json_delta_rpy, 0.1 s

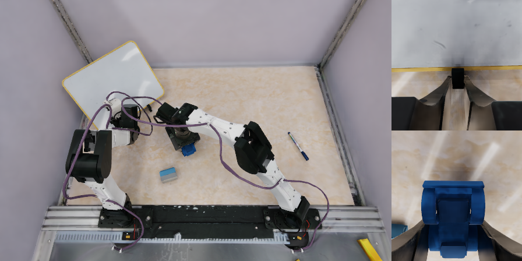R 281 86 50, 23 10 -97, 44 -90 2, 55. L 390 371 26, 62 54 -56, 65 -76 -1, 13. Camera -168 8 960, 49 4 -87, 1 -100 -4

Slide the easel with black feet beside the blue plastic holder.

{"right": {"position": {"x": 0.3, "y": -0.3, "z": 0.1}, "grip": 0.16}, "left": {"grip": 0.00}}
